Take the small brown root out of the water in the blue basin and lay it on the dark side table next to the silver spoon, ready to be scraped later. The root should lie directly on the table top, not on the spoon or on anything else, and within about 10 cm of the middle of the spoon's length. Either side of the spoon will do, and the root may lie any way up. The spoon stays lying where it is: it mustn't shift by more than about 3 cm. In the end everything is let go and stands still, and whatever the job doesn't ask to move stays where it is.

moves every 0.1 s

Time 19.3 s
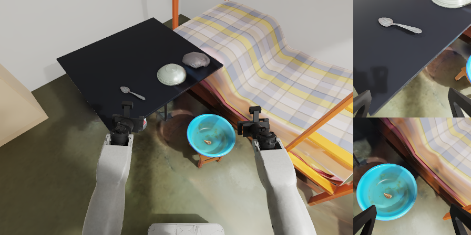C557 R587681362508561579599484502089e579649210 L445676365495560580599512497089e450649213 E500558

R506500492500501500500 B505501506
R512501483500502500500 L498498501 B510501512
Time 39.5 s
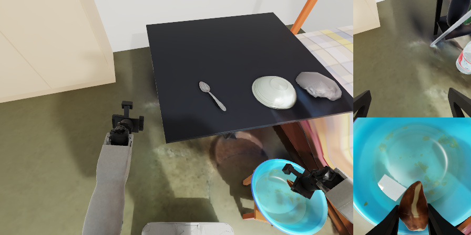C557 R636712292499600507569496572033e647612191 L445676365495560580599512497089e450649213 E500558

R490435512503490499490
R486435514503489499490
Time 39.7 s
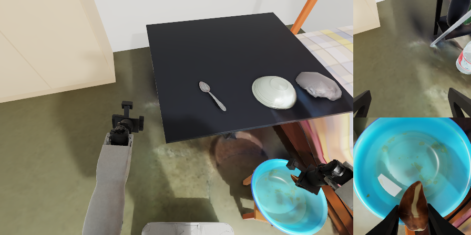C557 R634698295499600509564494576033e652605190 L445676365495560580599512497089e450649213 E500558

R486435515503489499490
R484436518503489498490
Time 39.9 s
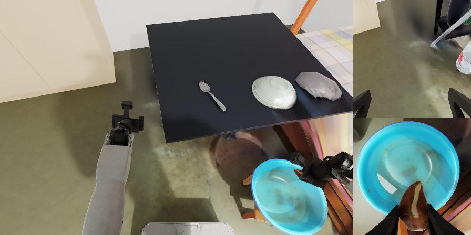C557 R631685299499599511558492581033e657598192 L445676365495560580599512497089e450649213 E500558

R482438520503489498490e519474514
R477441526504489499490e515480522
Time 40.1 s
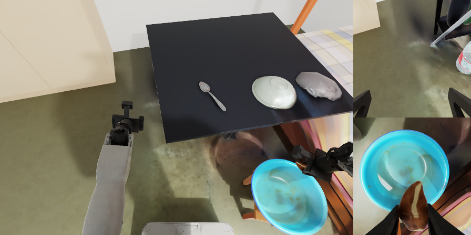C557 R628672302499599512552490585033e661593196 L445676365495560580599512497089e450649213 E500558

R475443532505489498490
R471451534503490498490
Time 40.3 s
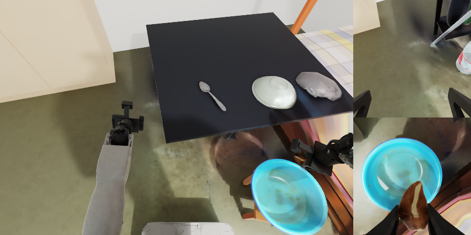C557 R622664306498599513546489588033e663590200 L445676365495560580599512497089e451649213 E500558

R472451542505490498490
R471456546505491498490e500503545
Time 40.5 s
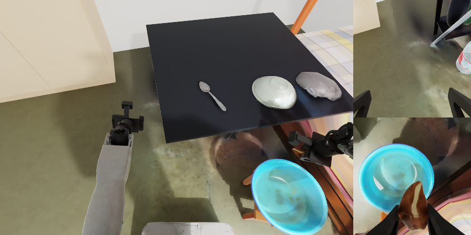C557 R618658311499599515542487590033e665588206 L445676365495560580599512497089e451649213 E500558

R466459547504491498490e495511549
R459460554504490499490e489520558
